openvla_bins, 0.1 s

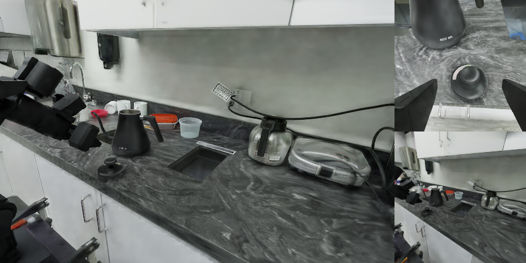R -301 26 533, 30 40 86, 88 22 -42, 66. Camera 357, 7 -94 -34

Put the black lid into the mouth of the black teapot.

128 129 128 128 128 128 197
